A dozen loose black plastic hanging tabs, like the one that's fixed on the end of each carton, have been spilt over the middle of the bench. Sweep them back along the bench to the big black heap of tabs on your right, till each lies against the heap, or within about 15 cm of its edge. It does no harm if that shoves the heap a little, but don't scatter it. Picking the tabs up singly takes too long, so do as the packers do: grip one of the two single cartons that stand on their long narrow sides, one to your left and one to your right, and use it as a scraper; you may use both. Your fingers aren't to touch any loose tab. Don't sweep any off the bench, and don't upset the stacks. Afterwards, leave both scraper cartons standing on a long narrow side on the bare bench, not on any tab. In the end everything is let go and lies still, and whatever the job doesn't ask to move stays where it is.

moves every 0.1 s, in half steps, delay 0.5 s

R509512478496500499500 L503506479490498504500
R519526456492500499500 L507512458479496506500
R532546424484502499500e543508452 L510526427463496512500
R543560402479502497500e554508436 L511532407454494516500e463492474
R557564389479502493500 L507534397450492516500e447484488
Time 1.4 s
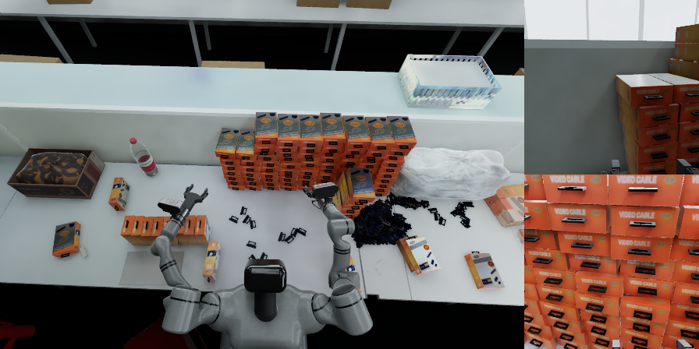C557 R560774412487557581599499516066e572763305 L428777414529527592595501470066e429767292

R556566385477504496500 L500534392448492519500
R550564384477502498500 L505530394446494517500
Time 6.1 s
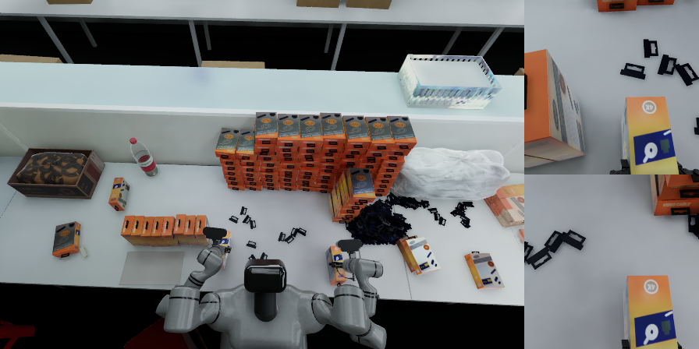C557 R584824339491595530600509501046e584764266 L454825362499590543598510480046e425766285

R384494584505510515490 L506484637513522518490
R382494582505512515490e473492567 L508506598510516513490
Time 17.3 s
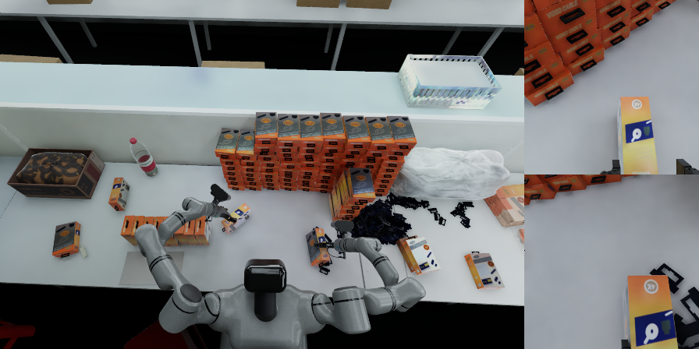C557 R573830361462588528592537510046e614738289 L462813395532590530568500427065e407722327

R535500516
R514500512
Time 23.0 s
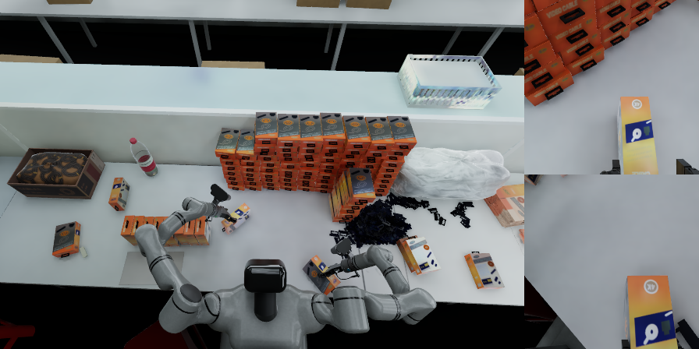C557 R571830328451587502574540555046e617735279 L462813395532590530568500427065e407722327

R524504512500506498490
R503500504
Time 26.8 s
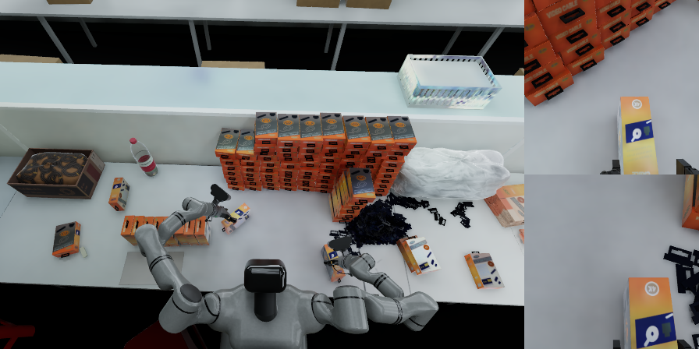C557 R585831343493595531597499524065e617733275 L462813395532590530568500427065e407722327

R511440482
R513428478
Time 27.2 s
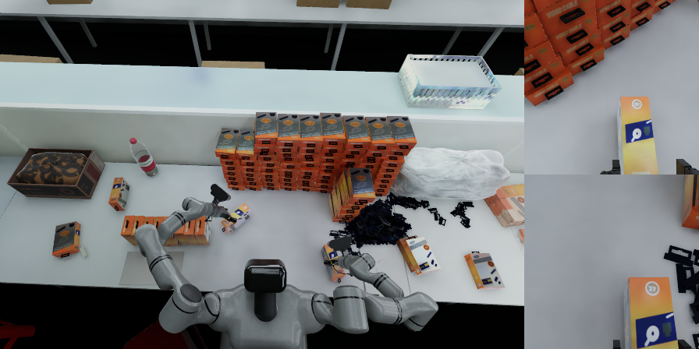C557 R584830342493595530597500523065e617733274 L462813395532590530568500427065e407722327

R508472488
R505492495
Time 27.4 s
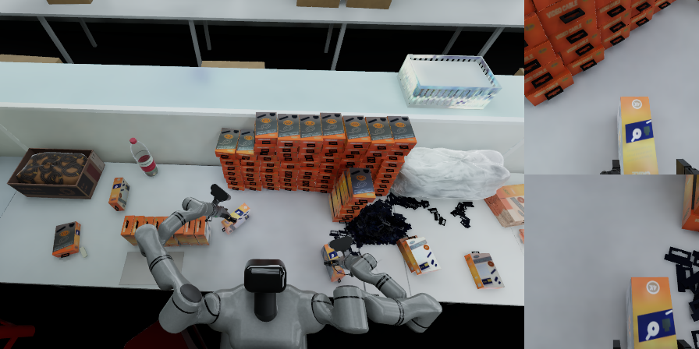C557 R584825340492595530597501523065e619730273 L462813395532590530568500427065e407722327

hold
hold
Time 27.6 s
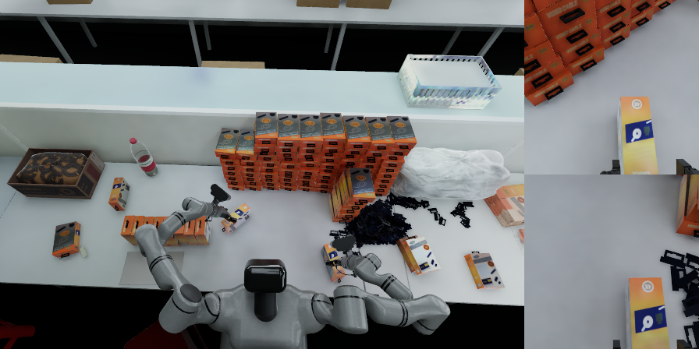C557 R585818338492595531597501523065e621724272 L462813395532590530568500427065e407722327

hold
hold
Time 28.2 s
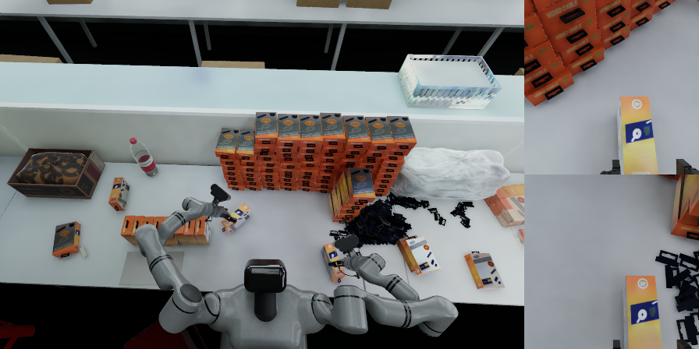C557 R586813336493595530597500523065e622719270 L462813395532590530568500427065e407722327

hold
hold
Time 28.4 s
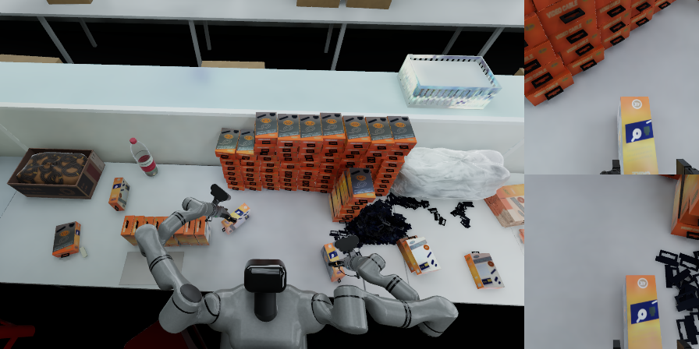C557 R586813336493595530597500523065e622719270 L462813395532590530568500427065e407722327

hold
hold
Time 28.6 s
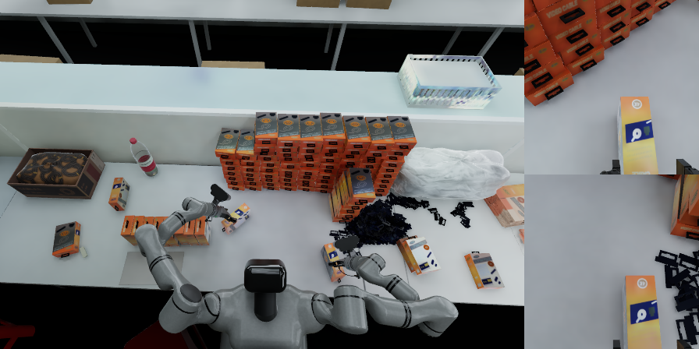C557 R586813336493595530597500523065e622719270 L462813395532590530568500427065e407722327

hold
hold
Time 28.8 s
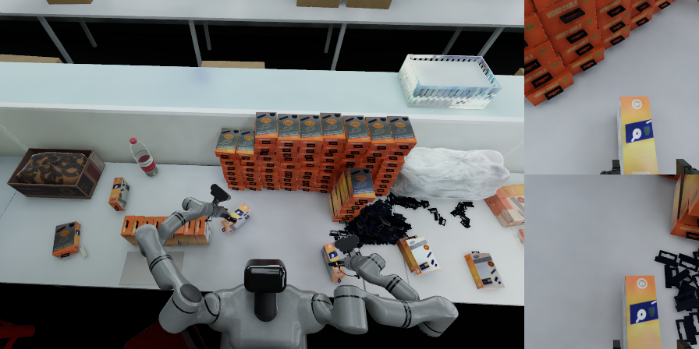C557 R586813336493595530597500523065e622719270 L462813395532590530568500427065e407722327

hold
hold
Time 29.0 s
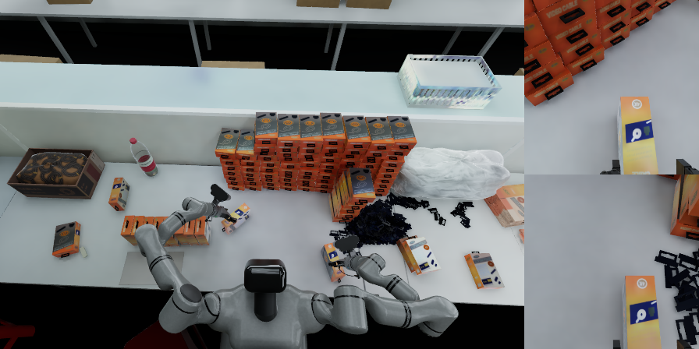C557 R586813336493595530597500523065e622719270 L462813395532590530568500427065e407722327

hold
hold
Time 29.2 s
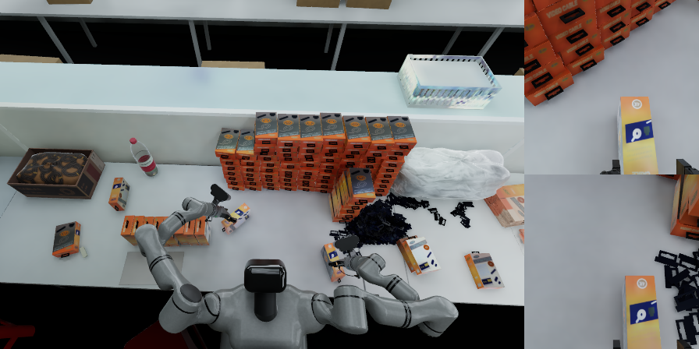C557 R586813336493595530597500523065e622719270 L462813395532590530568500427065e407722327

done
